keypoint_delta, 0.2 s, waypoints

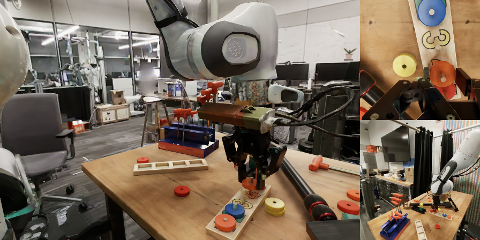R 148 232 441, 2 100 -1, -65 2 76, 36. Camera 277, 0 21 98, 100 2 0

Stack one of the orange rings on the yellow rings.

R494457494473502531520499477
